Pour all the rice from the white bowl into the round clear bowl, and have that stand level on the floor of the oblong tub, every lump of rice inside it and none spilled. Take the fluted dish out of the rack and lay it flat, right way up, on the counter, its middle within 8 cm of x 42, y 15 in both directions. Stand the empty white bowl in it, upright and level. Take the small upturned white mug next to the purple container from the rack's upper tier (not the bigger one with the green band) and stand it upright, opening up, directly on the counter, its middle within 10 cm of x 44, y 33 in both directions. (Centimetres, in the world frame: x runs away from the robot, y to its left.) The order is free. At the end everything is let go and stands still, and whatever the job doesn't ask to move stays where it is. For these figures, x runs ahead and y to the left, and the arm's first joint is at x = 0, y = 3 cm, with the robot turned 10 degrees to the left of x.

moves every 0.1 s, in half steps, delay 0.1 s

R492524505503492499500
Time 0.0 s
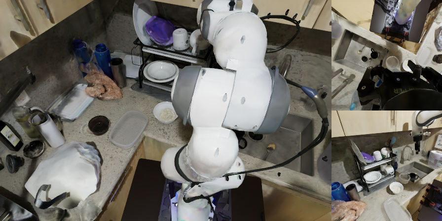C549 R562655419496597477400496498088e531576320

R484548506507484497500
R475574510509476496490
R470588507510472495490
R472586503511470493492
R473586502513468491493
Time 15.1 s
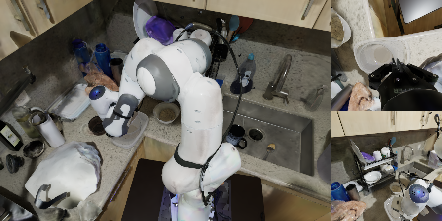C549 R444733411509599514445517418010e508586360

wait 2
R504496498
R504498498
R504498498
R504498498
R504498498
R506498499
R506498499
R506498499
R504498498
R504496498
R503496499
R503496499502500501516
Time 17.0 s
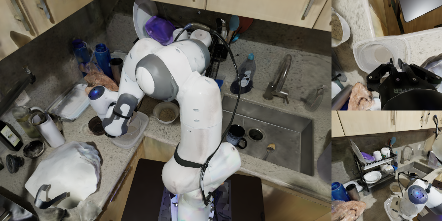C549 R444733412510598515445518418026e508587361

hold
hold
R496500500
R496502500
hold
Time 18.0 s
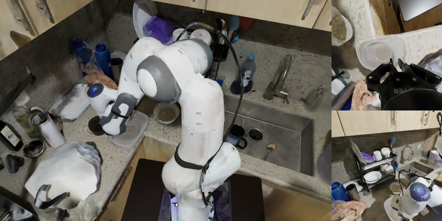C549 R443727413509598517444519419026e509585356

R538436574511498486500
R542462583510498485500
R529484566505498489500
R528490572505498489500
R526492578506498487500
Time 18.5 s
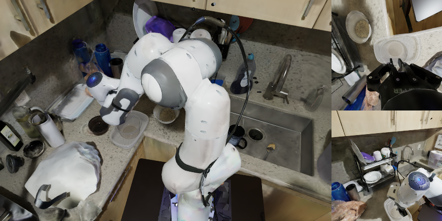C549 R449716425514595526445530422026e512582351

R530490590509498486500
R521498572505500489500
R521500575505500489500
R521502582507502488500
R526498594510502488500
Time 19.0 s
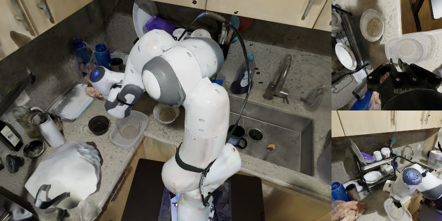C549 R455712438520592534448539424026e513582353

R517504575506502490500
R518506576505502489500
R521508582507502488500
R527506595509502486500
R531508605510504488500
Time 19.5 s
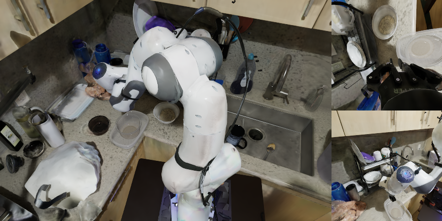C549 R460710449524588540450547427026e513584357

R531512607510504488500
R530516609510504488500
R520520581506502490500
R520522581504502490500
R524524586506502490500
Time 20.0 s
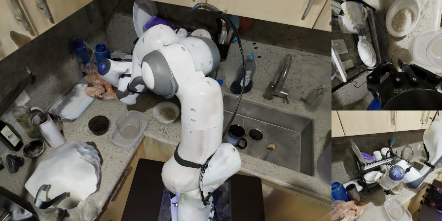C549 R467709466529583548453556431026e512587364

R530524599507504488500
R521524579505504492500
R521528582505504492500
R523530588506502490500
R530532599509502489500
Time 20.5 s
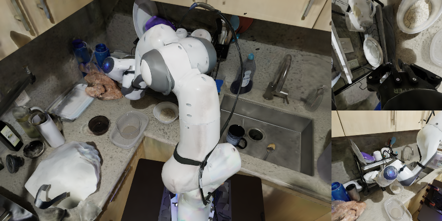C549 R472709479533578553456562435026e511591370

R523530579505504492500
R522534578505504492500
R518532576505504492500
R518530576505502492500
R517530570505504492500
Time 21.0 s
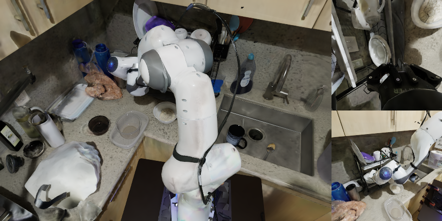C549 R476710491536574557458567439026e510596376

R515530559504504493500
R513528551503504492500
R510528544502502494500
R510526540502502494500
R510526537502502494500
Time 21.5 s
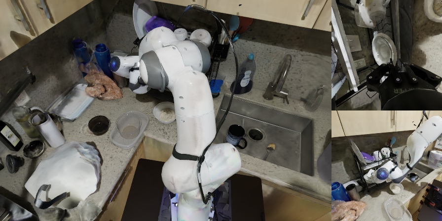C549 R479711498538571559460570441026e509600380

R509526534500504496500
R509526534
R509526531500504496500
R506526525
R504526519
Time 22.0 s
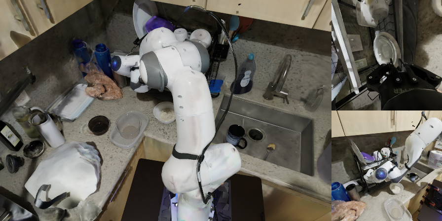C549 R480711502539570560460571442026e509601381

R504526517
R503524514
R501522513
R499516509
R497508505
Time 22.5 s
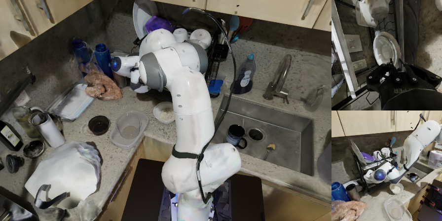C549 R481715503541570559461572443026e508604383

hold
R498496499
R499496497
R502496497
R503498495
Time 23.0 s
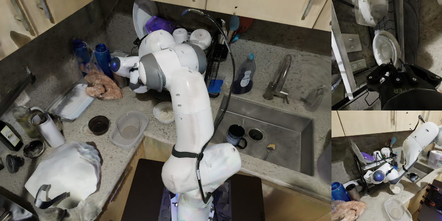C549 R480715504541569559461572443026e508605384

R505498496
R505498496
R505498496
R503498495
R502498497
R500498496
R500498496
R507506507
R516516520
R519522526
R517530532
R510532532
R502532534
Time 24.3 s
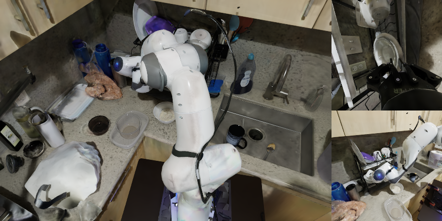C549 R484716505542569559461572443026e509605385

R498530537
R498530537
R498530537
R498530537
R500534538
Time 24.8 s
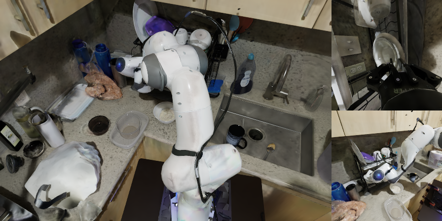C549 R486719508542569559461572443026e509608388

R504538538
R508544540
R509548541
R505544536
R501536529
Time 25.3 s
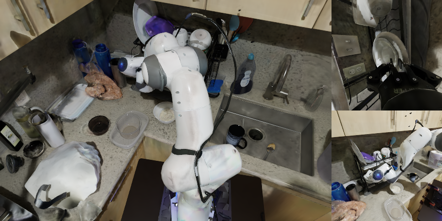C549 R488721511542569559461572443026e510611389

R497530524
R494526520
R495524518
R494522517
R495520516499498502474
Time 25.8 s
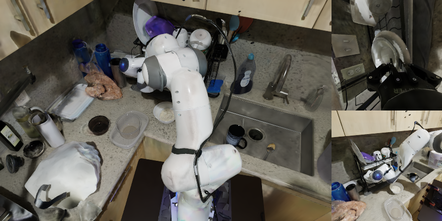C549 R488723514541569559461572443026e510613391

R494514510499498502474
R497512505500500500477
R505504508500502500487
R510498506502502501492
R510498506502502501492
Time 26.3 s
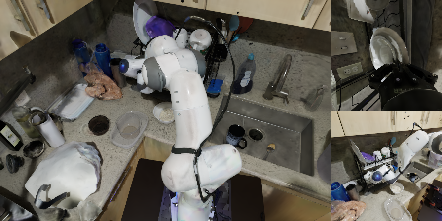C549 R486725514540570559462571441008e509613391

R510498506502502501492
R510498506
R510498506
R510498506
R510498506
R506474499504502498492
R503448492507502497492
R499416483508502495492
R495386473511502493492
R494376465511502493492
R494378454511502490492
R501404453506504490492
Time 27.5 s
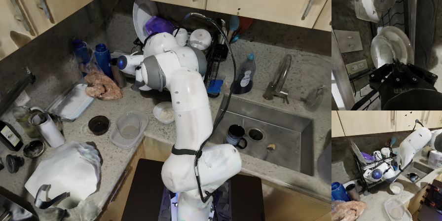C549 R484716515539568562462574444008e509611389

R507430455505504492492
R513452461503504492492
R512464465502504494493
R512466470503504495492
R511462471503504495492
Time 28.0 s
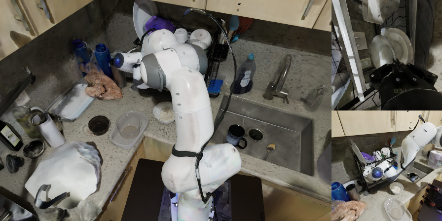C549 R484710512541566563464575445008e509606385

R509462475
R505468482
R503478488
R502492494
hold
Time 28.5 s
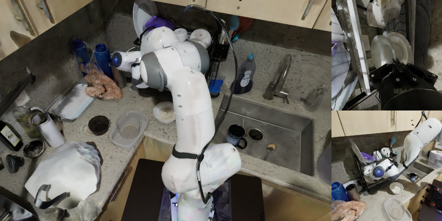C549 R485705509543564563464576446008e509602382

R500506504
R498506506
R497504508
R497504508
R497504508
R497504508
R497504508
R497504508
R488504481
R481502455
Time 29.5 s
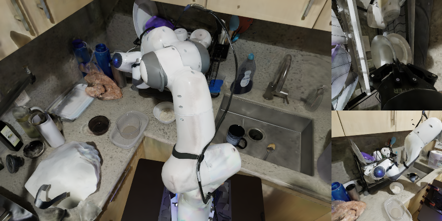C549 R485705508544564563464577447008e509601381

R473500426499500502492
R472496402
R476486385497500501492
R489480405
R494476404
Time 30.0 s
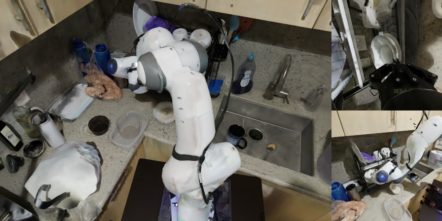C549 R478708497542565563463576446008e508598377

R495478400498502499492
R492480389496502500492
R495482407
R494480401
R495482395
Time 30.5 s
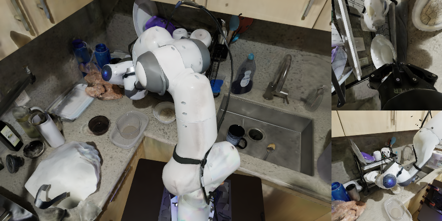C549 R475707484541566563464575445008e508593370

R493484384
R498484402
R508484398
R518486393496504500492
R524488383494506501493
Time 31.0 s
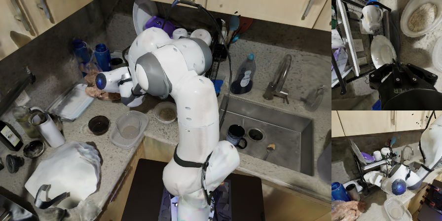C549 R472707470541566563464575445008e508588363

R524486402496506500493
R541486405497506501492
R558488409497506501493
R573492404497506501492
R559492421
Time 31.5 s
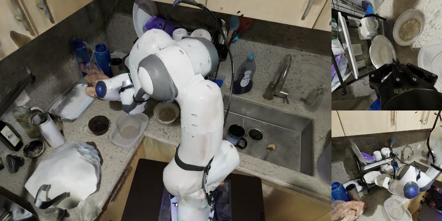C549 R477708456542567561462574445008e511584356

R570492431497504501492
R581494440499504502493
R594498441
R578496452498502503492
R578498452498504503492
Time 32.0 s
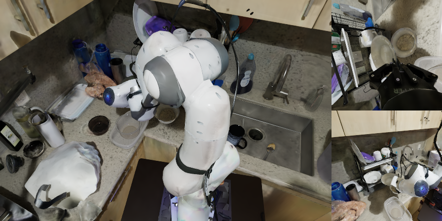C549 R488709448545567559462574445008e515581350

R580496451
R590500448501502503492
R573498456
R577496454501502503492
R578496452
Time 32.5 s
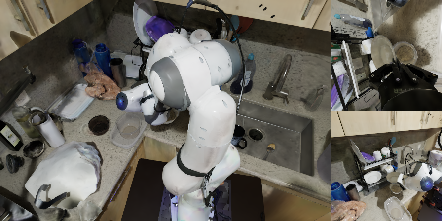C549 R502711442547567558460574446008e520579345

R587498449501504503492
R571496455
R574496454
R577496454500502504493
R587500449
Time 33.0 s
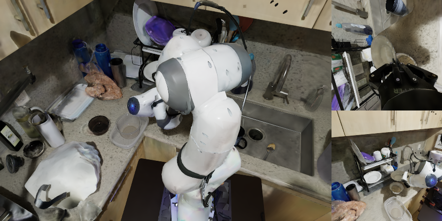C549 R514713437548567557459574447008e523578341

R571496455
R572500453500504504492
R573504452
R583510448502504504492
R564506455
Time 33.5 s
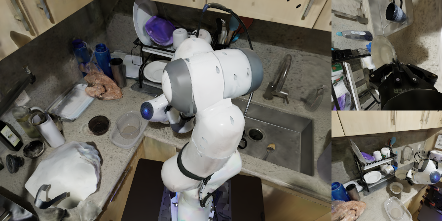C549 R528715432549567556458574447008e527577337

R552526459
R540544466
R539566468500502504493
R529584473
R519588481496504502492
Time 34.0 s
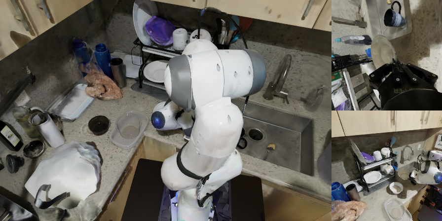C549 R537723426548567557457574449008e528578342

R510580492
R504570500
R500556504
R497546505
R495536504
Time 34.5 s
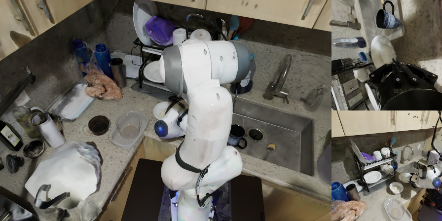C549 R539735424548568555456573448008e525581355

R494528501
R494524501
R496522500
R496522500
R497520498
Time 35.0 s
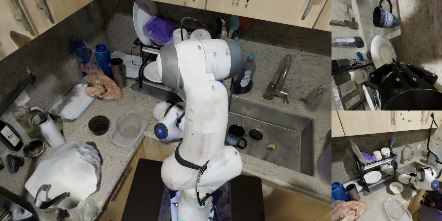C549 R539740425548568555456573448008e523584362

R497514498
R497508498
R497502498
R496502495
R496502495
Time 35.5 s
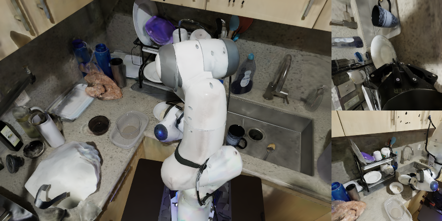C549 R538742425548568556456574449008e522586364

R499500494
R502500494
R502500494
R503500495
R503500495
R504500493
R503500495
R503500495
R503500495498502499524
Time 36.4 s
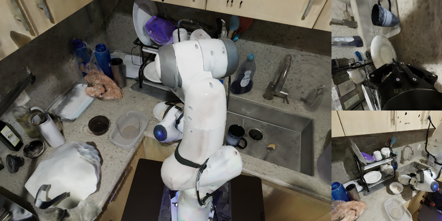C549 R538742425548567556456574449008e522586364

R503500495498502499524
R503500495498502499524
R501500498498502499514
hold
hold
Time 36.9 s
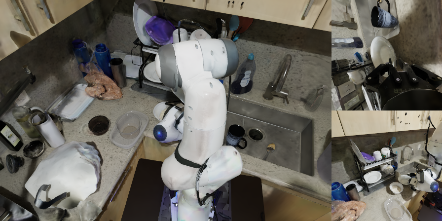C549 R538742424549568555455574449033e522586364

hold
hold
hold
hold
hold
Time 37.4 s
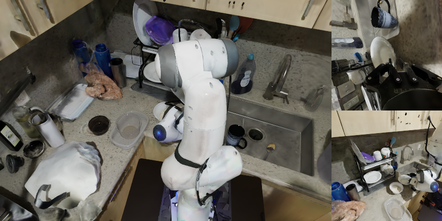C549 R538742424549568555456574449033e522586364

hold
R484478488
R470458472
R437428472491500499500
R409404476484500499500
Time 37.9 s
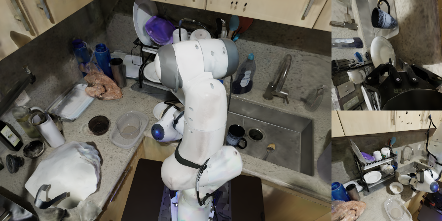C549 R536740423551568553456573448033e522585362

R397404491479498499500
R395414505477496499500
R405430511476498501500
R430454513480498502500
R428474521481498500500
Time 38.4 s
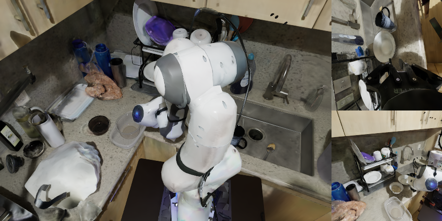C549 R519725423553574540456565438033e521579346

R421490523478498498500
R408496529474500496500
R422502526480500494500
R422518529480500494500
R428530528480502494500
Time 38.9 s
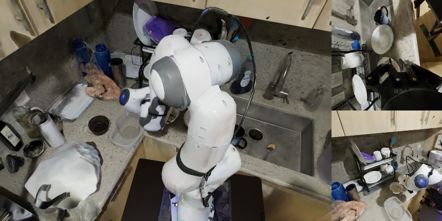C549 R506721427554579530456556430033e518580348

R431534527481502493500
R433534527483502494500
R443530523487502494500
R452526519489502495500
R462522516492502495500
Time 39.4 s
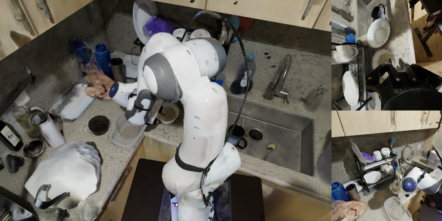C549 R496725430555581521456550425033e514583356

R467518515492502495500
R471516512494502494500
R472516511494502494500
R472516511496502495500
R470516510495502497500
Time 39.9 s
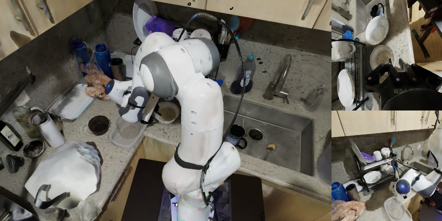C549 R492726431556581518456547423033e511586360

R477514507
R484512506
R490510505
R491508504
R492506502
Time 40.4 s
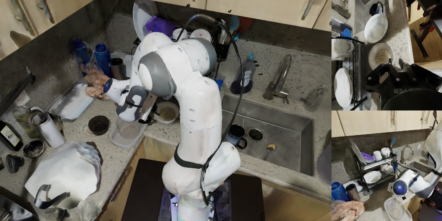C549 R490727432556582516456545422033e510587363

R492506502
R492506502
R494506501
R499504502
R503502502
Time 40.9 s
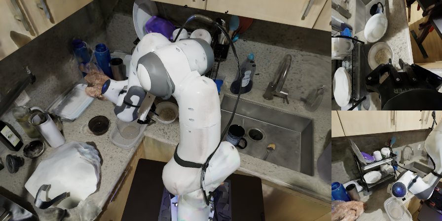C549 R488728432557581516457545422033e509588363

R503500502
hold
hold
hold
hold
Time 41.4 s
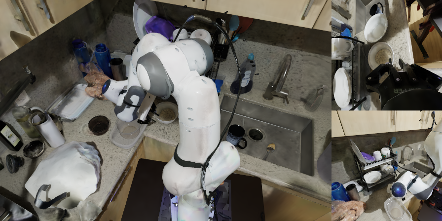C549 R489728433557581516456546423033e509589364

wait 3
R513514506
R522528509
R532544513
R535556515
R535560515
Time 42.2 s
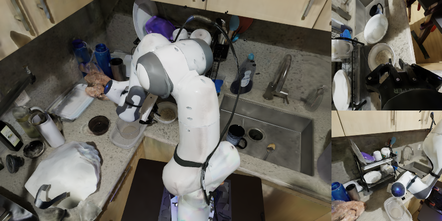C549 R493731434558580515456546423033e508590366

R534560514
R522544509
R512528507
R503516507
R498508506
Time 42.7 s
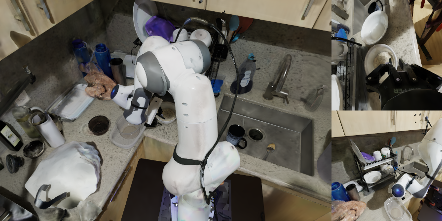C549 R497738434559580514456546423033e508592370

R498508506
R498508506
R500506504501496503468
R502506501499498502468
R500504496500498500471
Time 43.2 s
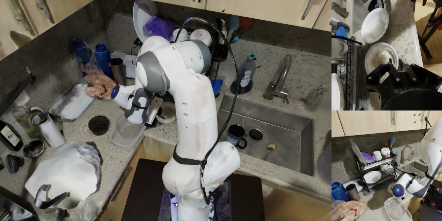C549 R497739436558580516457546423020e508593370

R499502494500498500481
R499500494500500500491
R498498496500500500492
R499498497500500500492
R499498497498500499492
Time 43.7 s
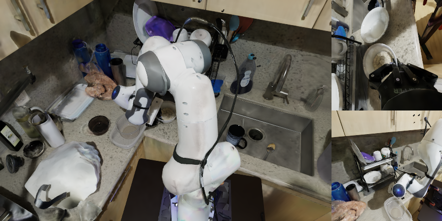C549 R496739435557580516457546423008e509592369

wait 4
R501470498
R503444499
R503400499
R506360502
R509332501
R510318495
R490330482
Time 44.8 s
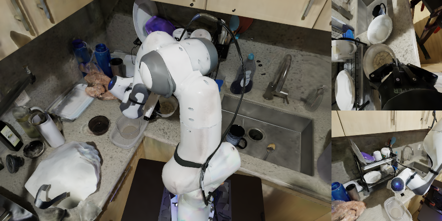C549 R495721437557580515457546422008e512586361

R466348471
R441396463500502500492
R424438459
R413468462
R407482467498504499492
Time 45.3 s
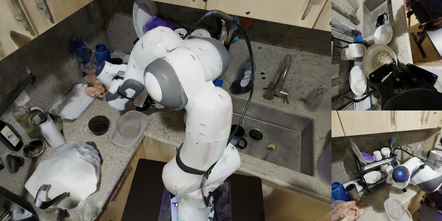C549 R487704431557581516457546422008e514581349

R404488472501508498492
R400492475501508498492
R425494488500508500492
R423494487498508499492
R420494485498510499492
